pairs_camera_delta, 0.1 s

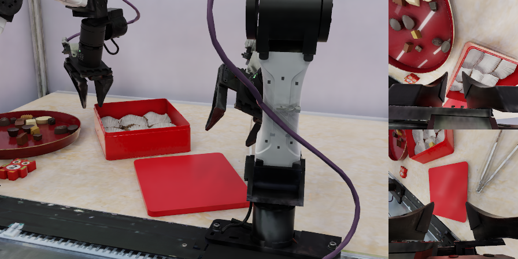R 70 1 994, -47 46 75, 88 36 33, 86. L -257 -70 1265, -21 83 51, 82 -14 56, 39. Camera 435, 0 -95 -32

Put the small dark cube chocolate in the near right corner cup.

R: position x=+0 y=+0 z=+0 rotation rx=+0.1 ry=-0.1 rz=+0.0 grip=-1 | L: position x=-35 y=-21 z=+19 rotation rx=+1.4 ry=-2.4 rz=-2.4 grip=+1
